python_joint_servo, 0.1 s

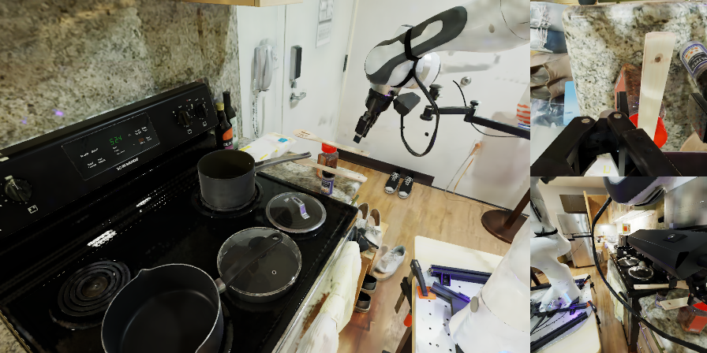R joints -30 0 -22 -126 13 134 -45, 376 -432 204, 22 -3 -97, 25 97 3, 52. Camera 329 504 652, 32 -76 -57, -92 -39 0
arm.servo_j([-0.530, -0.006, -0.375, -2.195, 0.229, 2.346, -0.778])
arm.gripper.move(0.052)

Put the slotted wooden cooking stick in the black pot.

arm.servo_j([-0.518, 0.043, -0.363, -2.215, 0.254, 2.434, -0.777])
